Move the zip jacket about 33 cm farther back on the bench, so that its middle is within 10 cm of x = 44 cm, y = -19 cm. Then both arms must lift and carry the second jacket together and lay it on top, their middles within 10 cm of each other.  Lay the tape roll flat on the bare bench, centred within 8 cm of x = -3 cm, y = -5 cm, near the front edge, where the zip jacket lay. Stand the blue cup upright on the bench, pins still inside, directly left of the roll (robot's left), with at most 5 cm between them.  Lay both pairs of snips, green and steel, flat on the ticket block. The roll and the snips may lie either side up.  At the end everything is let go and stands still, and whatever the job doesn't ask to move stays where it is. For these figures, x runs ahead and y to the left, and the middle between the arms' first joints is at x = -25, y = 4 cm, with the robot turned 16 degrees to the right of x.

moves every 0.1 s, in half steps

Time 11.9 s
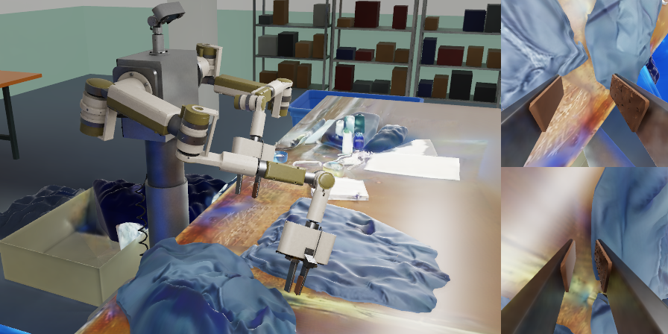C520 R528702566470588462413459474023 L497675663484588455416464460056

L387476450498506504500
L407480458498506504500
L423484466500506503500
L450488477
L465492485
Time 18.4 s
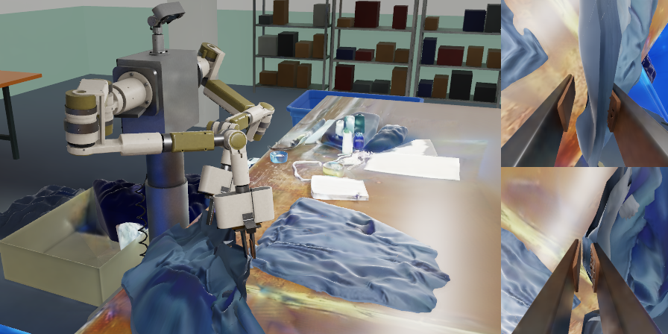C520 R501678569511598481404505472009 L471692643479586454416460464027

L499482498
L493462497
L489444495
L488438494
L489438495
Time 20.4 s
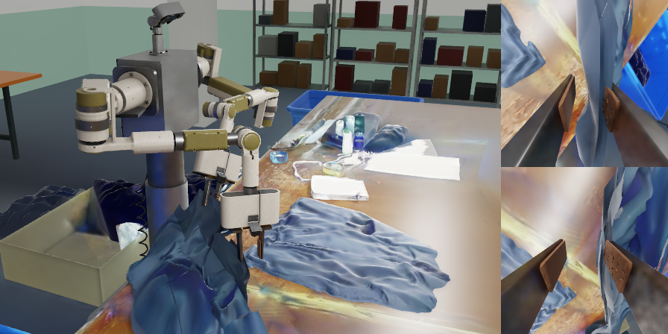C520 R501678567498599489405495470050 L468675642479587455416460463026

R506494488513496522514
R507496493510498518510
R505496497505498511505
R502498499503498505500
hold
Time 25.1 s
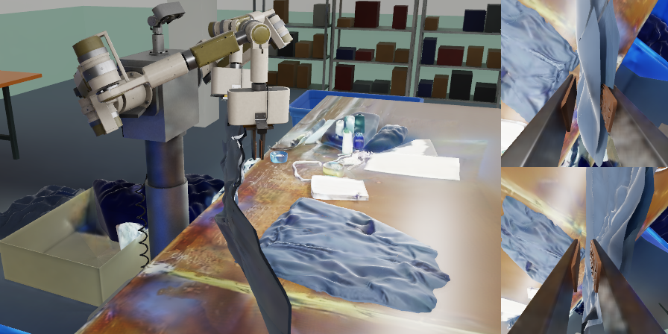C520 R506614584499600500402499481011 L488618671497594466402490482023

R518472575499516498490 L572472579499516496490
R521484578499514498490 L575484579499516496490
R523492579500514500490 L578492580498516497490
R523498579500516500490 L579498579499514498490
R523500582500516500490 L579498579500514497490
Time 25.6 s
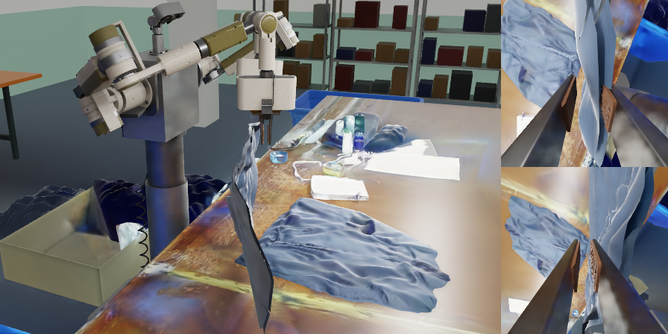C520 R511611604500600500400500497011 L507615693495594467400494498023

R523500582500514500490 L578498577498516497490
R523500582500514500490 L578498577498516497490
R523498582500516500490 L577500578500514497490
R521500583498516501490 L577500578500514497490
R523502582498514501490 L578500577498514497490
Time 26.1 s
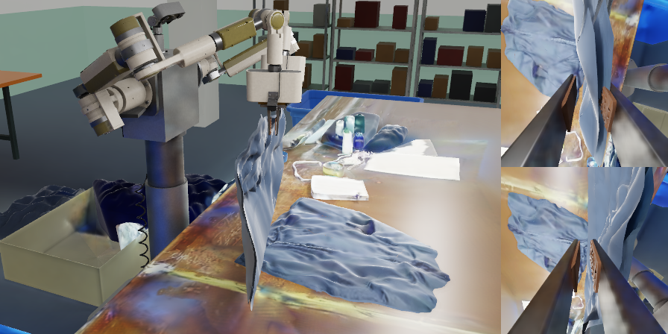C520 R518611627499600499401500514011 L528615715493594468401498515023

R524504580500514500490 L581502578499514498490
R534520569500514500490 L583520566499514498490
R541538559500512500490 L585538553499512498490
R549556539500510500490 L585556531500508500490
R556566522500508500490 L584566515500506500490
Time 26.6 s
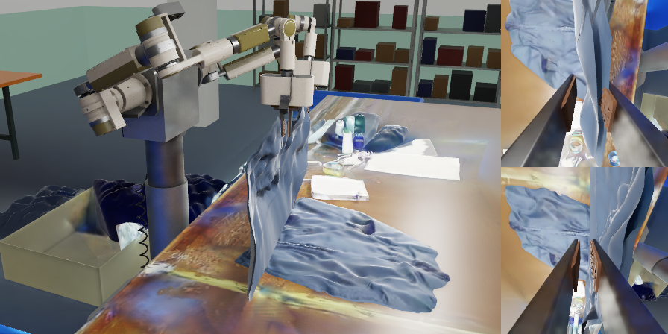C520 R529619642501600499403501525011 L551623728491594468404499526023

R570568502499504496490 L584568498
R579568487497500492490 L585566485499500498490
R580566476496500491490 L584566473
R581566473498500490490 L581566470500500497490
R580568471496500488490 L580568468499500496490
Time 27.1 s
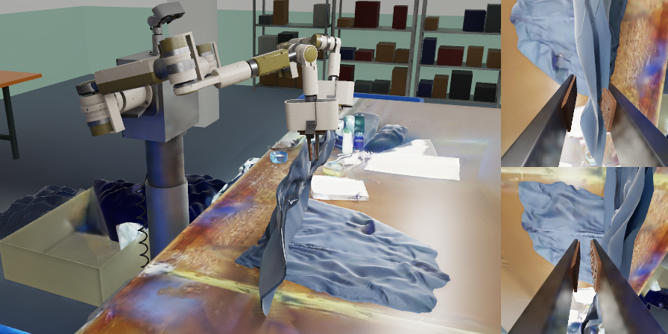C520 R550636637510599497404510526011 L573640723493594467404502528023

R578570472495500486490 L579570469499500496490
R575574475496500483490 L575574472498500494490
R572578474493500480490 L571578472498500490490
R568582472493500480490 L568580475498498490490
R568582475495500479490 L567582473498500490490
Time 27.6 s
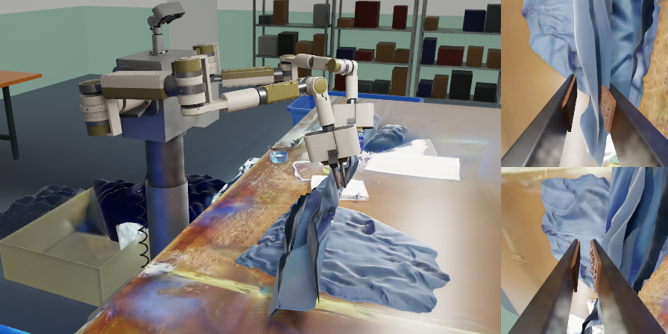C520 R571655629528596492408529525011 L594660715501593464405512528022

R560578478493500480490 L559578476498500490490
R550574480495500482490 L551574479498498490490
R543568485496500483490 L545566484497500492490
R539564485496502483490 L539562485497500492490
R536562485496502483490 L536562485499498491490
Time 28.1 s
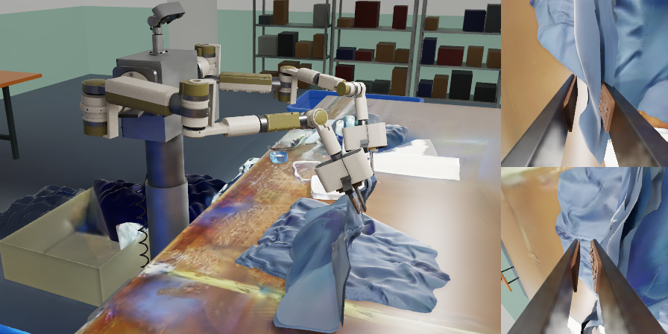C520 R585672624545588487415547522011 L608677711511592461407523528021

R534566486496500483490 L534564486499498491490
R532566487497502485490 L531564485497500492490
R532564490497502485490 L531562485497500492490
R524546493498502490490 L522546490498498494490
R514530495498502494490 L513530494
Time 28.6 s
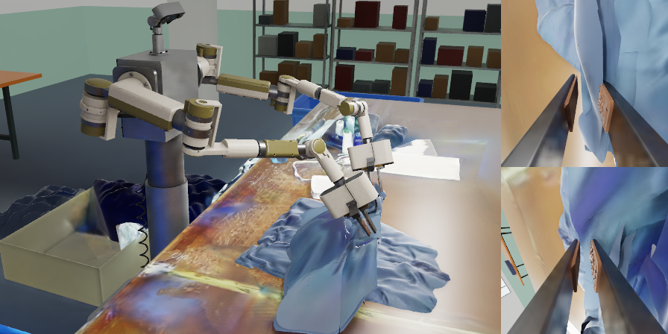C520 R592687621555582485420557521011 L615691708517590460408530527020

R506514498 L506514498
R502504499 L500504497
R500500500
hold
hold
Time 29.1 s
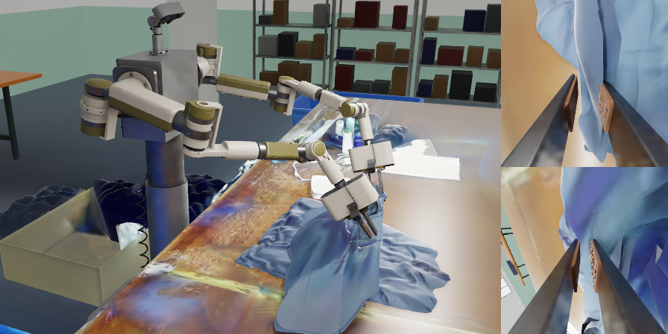C520 R593688621556581484421558521011 L616692707518590460409530527020

R501500502502500499522 L500500500499500498516
R501500502502500499522 L500500500499500498516
R500500500500500500510 L500500500500500500508
hold
hold
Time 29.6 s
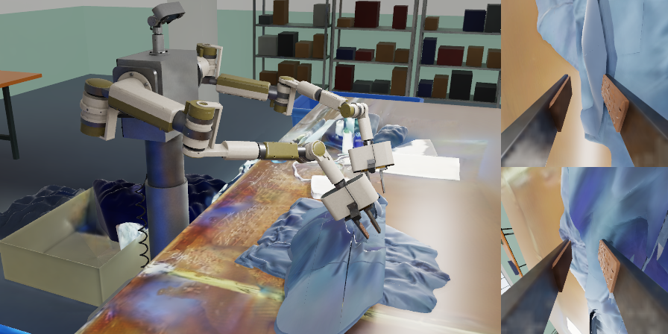C520 R593688621556581484422558522032 L616692707518590459408530526035

hold
R510500498497500495500 L510500498499500496500
R521498492496500491500 L521500495499500491500
R536492489495500482500 L539498490496500483500
R551482486493500476500 L555496484494500477500
